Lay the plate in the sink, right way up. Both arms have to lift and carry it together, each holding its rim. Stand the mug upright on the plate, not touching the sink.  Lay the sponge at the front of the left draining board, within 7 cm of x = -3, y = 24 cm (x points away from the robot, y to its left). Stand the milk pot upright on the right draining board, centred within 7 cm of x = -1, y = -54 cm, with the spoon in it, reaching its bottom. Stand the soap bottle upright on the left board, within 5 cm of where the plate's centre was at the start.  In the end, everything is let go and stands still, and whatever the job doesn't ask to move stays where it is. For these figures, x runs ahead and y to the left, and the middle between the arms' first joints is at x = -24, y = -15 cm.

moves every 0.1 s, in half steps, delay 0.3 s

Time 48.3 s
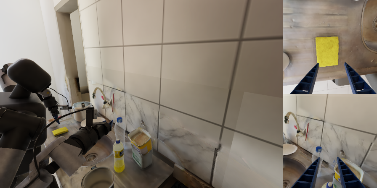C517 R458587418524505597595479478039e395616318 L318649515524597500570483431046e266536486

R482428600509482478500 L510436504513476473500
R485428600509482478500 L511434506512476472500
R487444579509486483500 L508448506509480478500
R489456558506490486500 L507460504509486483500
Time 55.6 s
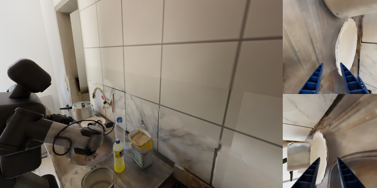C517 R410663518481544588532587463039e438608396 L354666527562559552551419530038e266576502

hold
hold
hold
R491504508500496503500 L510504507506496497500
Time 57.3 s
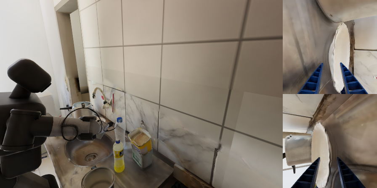C517 R400668529463540584530591470039e427603415 L362669533558543569538411524038e270599500

R497504506 L504504504503496497500
R497502503500498500462 L504502502501498499462
R499502501500498500462 L501500501500498500462
R500502500500500500477 L501500501500500500478
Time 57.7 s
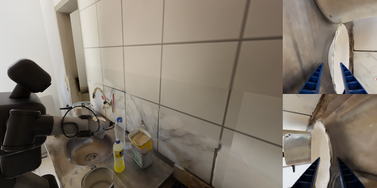C517 R399669531461540583530591471039e422603419 L363670535557540572536409522038e271601499

R499500499499500501495
R499500499499500501495
R499500499500500500495
R499494496 L500494497
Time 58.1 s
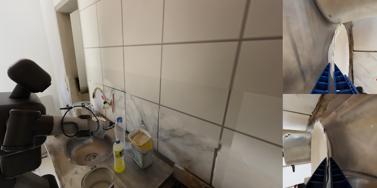C517 R399670531460540583530591471006e421603420 L363670535557540572536409521006e272602499

R499486493 L500486494
R499472484 L500472486
R502462476501502501495 L502462482500502500496
R504458466501508501495 L505458476500506500496
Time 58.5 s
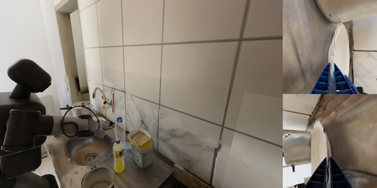C517 R399669530460540582530591470006e425602418 L364669534557540572536409522006e271601499

R502458459500510503495 L506458472500508500496
R503456448500512503495 L505458465499512499496
R503454442500514503495 L507456463500514500496
R503458442500514503495 L507458463500514500496
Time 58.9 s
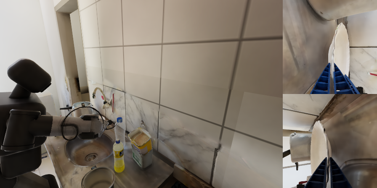C517 R400661524464540584530590469006e435600408 L365661529560540569538410520006e270596500

R503460445500514503495 L507460466501514499496
R501470460501510504495 L505470476503510500496
R501480475501506504495 L503480486503506500496
R499490487 L500490494
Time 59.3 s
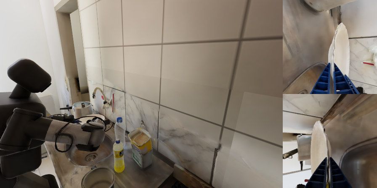C517 R401653513473541587527590466006e442603394 L366653521567541563539410517006e268590501

R497496497 L499494499
hold
L500496503
hold
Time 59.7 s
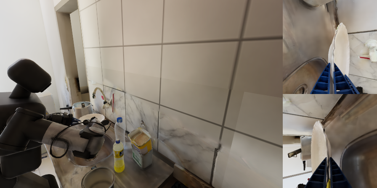C517 R401651509475540588525591466006e443606387 L367651519568540561539409516006e267587502

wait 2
R499502487499504501495 L500502494499504501496
R499506476497506500495 L503506486496506501496
R501510472496508501495 L505508482496508501496
R501510475497506503495 L503508483496506501496
R501510475497506503495 L503508483497506503496
R501512472496508501495 L505508482497508503496
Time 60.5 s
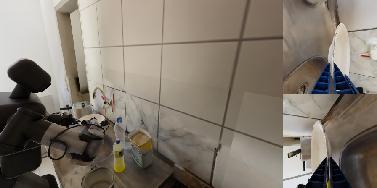C517 R401651506478541588523590463006e442608384 L367652517570542558541410516006e267586502

R502512470494508503495 L506510480496508501496
R502510473497506503495 L506508483496508501496
R502510473497506503495 L506506483496508501496
R501512472496508501495 L506508480496508501496
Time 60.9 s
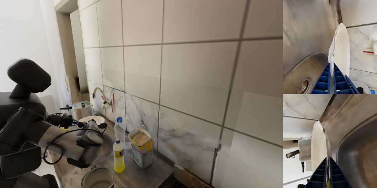C517 R401653501482543588519590460006e441611379 L367654513572544553543411516006e267586502

R502512470496508501495 L506510480496508501496
R502510473496506501495 L506508483496506501496
R503510475496506501495 L506506483497506503496
R502512473497508503495 L508508482497508503496
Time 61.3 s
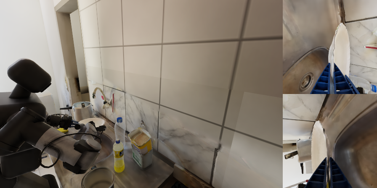C517 R401655495485545588516589457006e440614374 L368655510574547548545412516006e267585502

R501514469496508504495 L505512479494508503496
R501512472494506503495 L505510482493506501496
R501510475496506501495 L505510482496506501496
R501512472496508501495 L506510480494506503496
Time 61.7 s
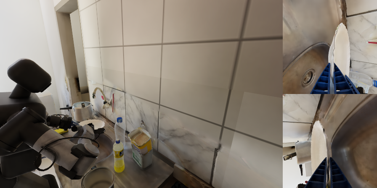C517 R402657490489547588512588454006e438616369 L370657506576549543547413515006e267585502

R501512469496508501495 L508512479494508503496
R501510475496508501495 L505510482494506503496
R501512475496506501495 L505510482494506503496
R501512472496506501495 L506512480493506501496
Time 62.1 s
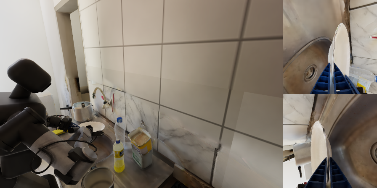C517 R402658485493549587509587452006e437618365 L371658503577551538549414514006e267585502

R501512469494508503495 L506512478493508501496
R501510472496508501495 L506510480494506503496
R501510475496508501495 L508510482496506501496
R501512472494508503495 L508512479494506503496
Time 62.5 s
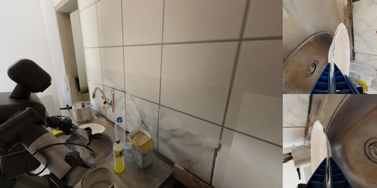C517 R402660480497551586505586449006e434620360 L371660499578553533551415514006e268585503

R501512469496508504495 L506512478494508503496
R501510475497506503495 L506510480493506501496
R499512473496506501495 L506510480493506501496
R501512472496506501495 L506512478494506503496
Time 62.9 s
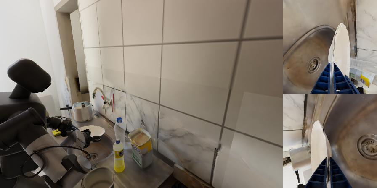C517 R402662474501553585500585447006e432621356 L373662495579555528553416513006e269586503

R501512469494508503495 L506514478494506503496
R501510475496506501495 L506510480493506501496
R499514476494506503495 L505512482493506504496
R499518473493506504495 L506516480491506505496
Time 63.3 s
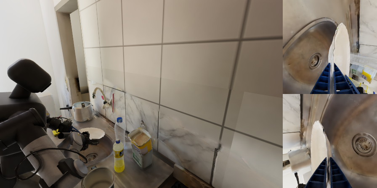C517 R402664469504556583496583445006e430622352 L374664492580556522555417512006e269587503

R501518472493506504495 L508518479491506505496
R502514479494506503495 L506514483493504504496
R503516480493504504495 L507516485491504505496
R502522479490504507495 L508522482488504508496
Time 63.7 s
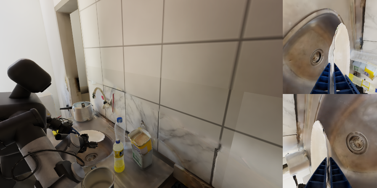C517 R402666464506559581491581442006e428622349 L375667488579560516558420513006e271587504

R503524477490506507495 L508522482488504508496
R503518483493504507495 L506516486491502505496
R502520484491502508495 L506518486490502507496
R503526483488502508495 L506524486487502510496
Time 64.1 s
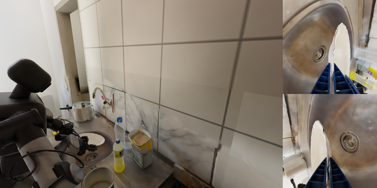C517 R402670461506563577486577438006e428621347 L376670485576564510562423515006e274588506

R505526485488504508495 L507526487487502510496
R505522487490504507495 L507522487488502508496
R505524487491502508495 L507522487490502510496
R506526486490502510495 L507524487488502511496
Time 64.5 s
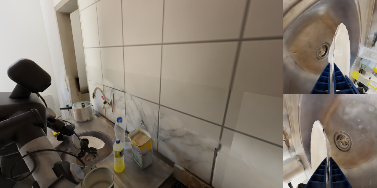C517 R402674458503569573480572433006e429620347 L377675483572569504567428519006e277589508

R507526485488502508495 L507526487487502510496
R506522489490502507495 L506520489488502508496
R503524492487488495495 L502522493501512513496
R502528496485476484495 L500526494512524516496
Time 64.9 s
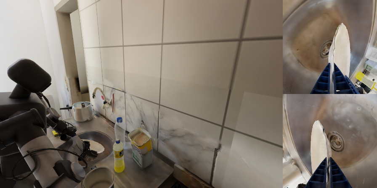C517 R403679455499574568474565429006e431619348 L378680481567574498572435522006e283590510

R503528497485472481495 L502528496515528516496
R504528499484470480494 L499530496515528516495
R500532494482470481493 L496530493515528516494
R499532493482470481492 L493530490515528516492
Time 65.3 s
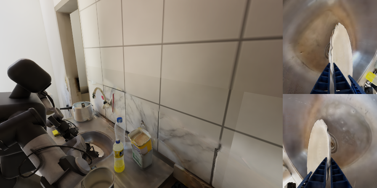C517 R402684454496580560488560421008e435617354 L378685480559581494581441507008e291588513

R497522491488484490490 L496518490507516510490
R497520491489484491504 L493516490507516510505
R495528486485476487500 L488524487512522513500
R495524489489482488500 L489522488510516510500e520512501
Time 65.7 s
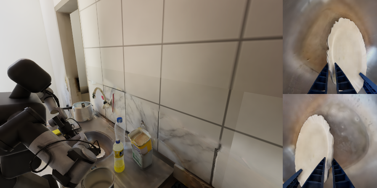C517 R402689453496586551509551415014e439615362 L377689480550586494585449486013e301587516

R496520490489482488510 L490520493508516512512e516514499
R495524489486476486509 L485528493511520514511
R499518493489482488506 L486522494508514512506
R502508496496494496519 L489512494501504507519
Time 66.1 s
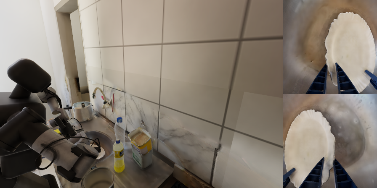C517 R401694451496590543526542413022e439615368 L376693479543590495585458468022e306587516

R503502500499500499518 L490506496498500504518
R503502497499500499510 L490506496498498504509
R503502497 L490506496
R503502497 L492506494
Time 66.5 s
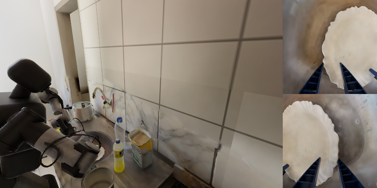C517 R400696450497592538534537413044e440615371 L375695479540592497584462461045e309588516

L492506494
L492506494e493506498
R503490494 L486492494e483500500
R502476490 L482480495
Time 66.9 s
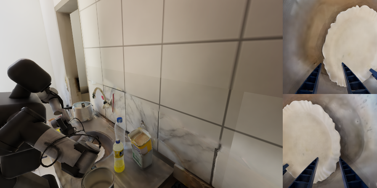C517 R400696450497592538534537413046e440614371 L375695479539592497584463461045e309588516

R499452484 L476456501
R501432480 L473440504
R507412485504498502500 L481420509499498501500
R512402489508496503500 L491404514497496500500e455428499
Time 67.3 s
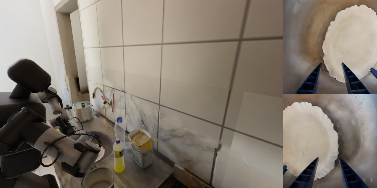C517 R401691448498593537534536413046e442611370 L372691478538592496585463462045e305584516

R524394496515490505540 L498398530494490503540e452420493
R532392502521484508540 L503396541489484505540
R545392507528482509540 L514394553489482505540
R551394507531482509522 L517396561487478507522
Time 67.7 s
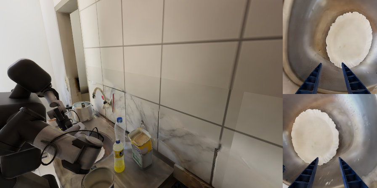C517 R402672445493590542536542417060e447599363 L367673481535594495588466467060e298571516

R547418503522488506509 L516418551489482505509
R538438505515492505500 L516438540494486503500
R520468503508496503500 L508468520496492501500
R513490502 L507488507
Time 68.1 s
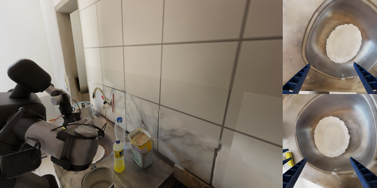C517 R410651445479580557543559432100e450581349 L369654491530595489593469483101e291558513

hold
hold
hold
hold
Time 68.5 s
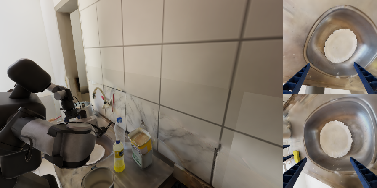C517 R413648446478578559544562435100e449574345 L369650494529595489594469487101e290556512

R503498500501500499500e499498496
R510494499506496494500e495488489
R523488495512492489500e491476476
R534482490516490485500e484462466
R543476484519488479500e478452460
R550470480521486472500e471444455
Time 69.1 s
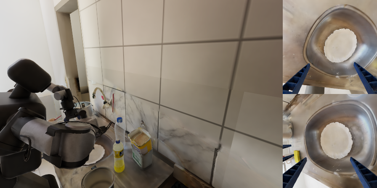C517 R415646446479575562549563440100e448571342 L370650493530595489594469487101e290556512

R556462477522486468500e464440454
R559454475525488465500e457436455
R562448472524488461500e452434458
R560440470522488457500e449434463
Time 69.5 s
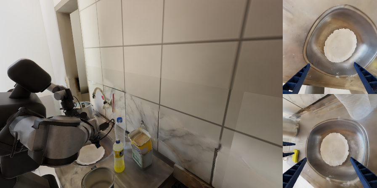C517 R425638443486567573568560458100e442561334 L370650493530595489594469487101e290556512

R556436472522492457500e447436470
R549442470518492458500e448442477
R542446471515494461500e452450485
R532452475512496469500e459458489
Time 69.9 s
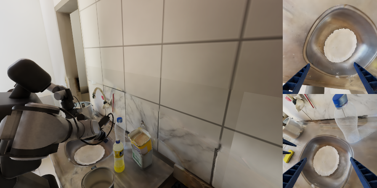C517 R438625438498555584587542474100e433548327 L370650493530595489594469487101e290556512

R523464481508498476500e469470494
R513482488503498486500e482484495
R503496494e493494498
hold
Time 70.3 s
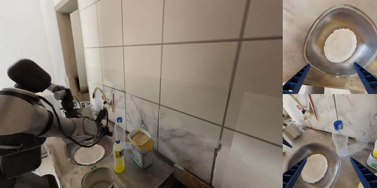C517 R445614434507546589596521482100e425540324 L370650493530595489594469487101e290556512

hold
hold
hold
R511500497503500497500e501504499
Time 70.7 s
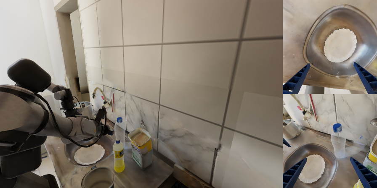C517 R445614433507545589596520482100e424539323 L370650493530595489594469487101e290556512

R541502494509502492500e511514500
R571510485514502489500e523526501
R587524467516500485500e531534504
R585544447513498482500e534540507
R565566430507494485500e534546507
R540578420503488486500e531546506
